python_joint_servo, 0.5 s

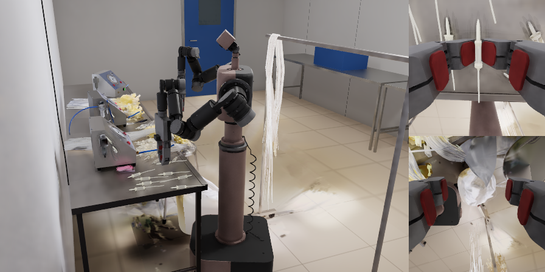R joints -31 63 -123 117 75 -137 -112, 346 -434 124, 4 -1 -100, -2 -100 1, 106. L joints -138 -102 141 -100 -41 132 -103, 362 216 40, 1 -1 -100, 42 -91 1, 10. Torso joints 0. Base. Camera 59 1975 841, 5 -94 -34, -100 -5 0
right.servo_j([-0.543, 1.100, -2.149, 2.049, 1.312, -2.394, -1.955])
right.gripper.move(0.106)
left.servo_j([-2.402, -1.784, 2.467, -1.752, -0.719, 2.308, -1.804])
left.gripper.move(0.010)
torso.move(0.000)
base.move(0.000, 0.000, 0.000)

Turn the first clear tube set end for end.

left.servo_j([-2.434, -1.747, 2.536, -1.773, -0.826, 2.263, -1.358])
